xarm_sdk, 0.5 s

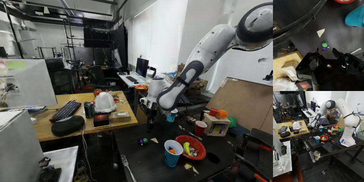R 630 148 112, 4 6 -100, -73 68 1, 61. Camera 247 601 602, 70 -61 -36, -65 -76 4
arm.set_servo_cartesian([630.4, 148.1, 112.4, 179.3, 4.1, -132.8])
arm.set_gripper_position(584)

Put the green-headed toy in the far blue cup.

arm.set_servo_cartesian([629.9, 168.1, 88.2, 179.8, 0.1, -125.2])
arm.set_gripper_position(576)
